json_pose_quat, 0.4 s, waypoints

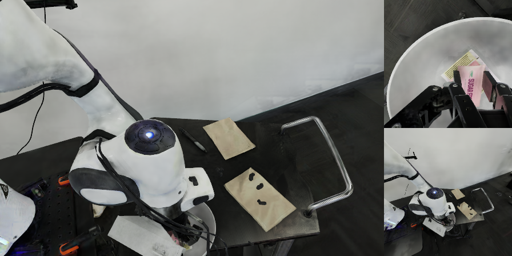R 385 -205 29, 0 0 -100, -64 77 0, 33. Camera 361 -481 632, 22 69 -69, 93 -37 -7
{"arm": {"position": [0.385, -0.205, 0.029], "rotation": [0.000, 0.342, -0.940, 0.000], "gripper": 0.033}}

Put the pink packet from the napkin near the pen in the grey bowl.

{"arm": {"position": [0.385, -0.205, 0.030], "gripper": 0.000}}
